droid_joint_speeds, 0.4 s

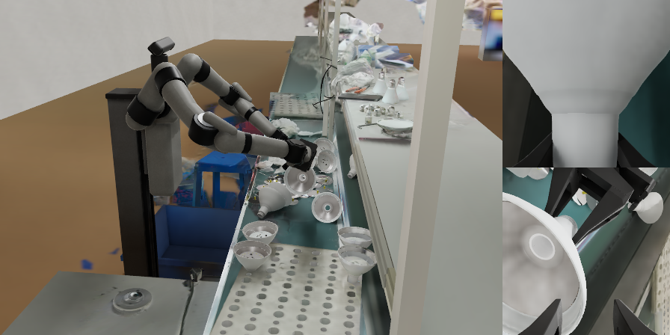R joints -52 38 -52 -73 -20 -53 -31, 503 -37 277, 10 82 -56, 36 50 79, 29. L joints -43 43 -65 -79 0 -29 -12, 505 48 185, 40 -82 -40, -74 -3 -67, 31. Camera 482 -1755 879, -9 93 -34, 100 10 0

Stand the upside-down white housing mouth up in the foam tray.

[0.04, -0.09, -0.01, 0.01, -0.05, 0.08, 0.01, 1.00, 0.00, 0.00, 0.00, 0.00, 0.00, 0.00, 0.00, 1.00]
